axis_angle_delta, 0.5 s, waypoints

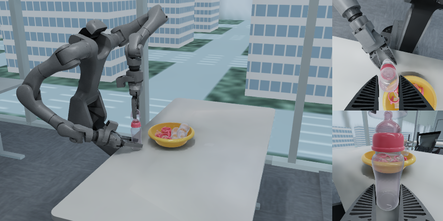R 274 -99 27, 68 65 -34, 69 -73 1, 64. L 270 -103 198, 1 0 -100, -21 98 0, 53. Camera 1001 -1674 848, -32 88 -34, 94 34 0

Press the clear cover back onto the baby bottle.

right position: 0.0 0.0 0.0; gripper: 4.7
left position: -0.1 -0.1 -1.2; rotation: 0.32 0.91 0.28 0.3; gripper: 4.6
